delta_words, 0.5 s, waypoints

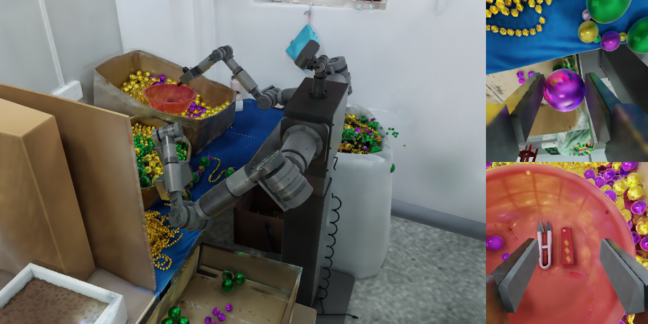R -317 987 2176, -65 65 39, 51 0 86, 44. L -224 1124 1346, 29 95 -15, 55 -3 84, 29. Camera 1258, 0 56 83, 100 0 0

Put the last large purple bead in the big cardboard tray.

R right 0 close 1 L right 75 down 67 near 131 tipnear 9 ccw 2 tipright 10 close 6
